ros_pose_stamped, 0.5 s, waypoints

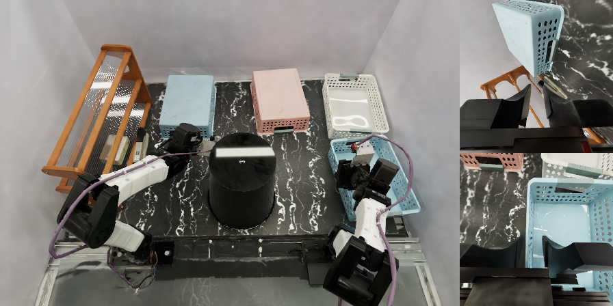R 245 -370 74, 82 7 -57, 10 -99 2, 44. L 371 201 133, 81 2 -59, -59 0 -81, 25. Camera -180 4 940, 51 2 -86, -1 -100 -2
right_pose: {position: {x: 0.2447, y: -0.3697, z: 0.0737}, orientation: {x: -0.883, y: -0.050, z: -0.466, w: 0.016}}
right_gripper: {position: 0.0438}
left_pose: {position: {x: 0.3713, y: 0.2007, z: 0.1330}, orientation: {x: -0.631, y: 0.628, z: -0.316, w: 0.328}}
left_gripper: {position: 0.0254}

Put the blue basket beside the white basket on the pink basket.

right_pose: {position: {x: 0.2405, y: -0.3646, z: 0.0595}, orientation: {x: -0.886, y: -0.049, z: -0.460, w: 0.025}}
right_gripper: {position: 0.0441}
left_pose: {position: {x: 0.3713, y: 0.2007, z: 0.1331}, orientation: {x: -0.631, y: 0.628, z: -0.316, w: 0.328}}
left_gripper: {position: 0.0263}
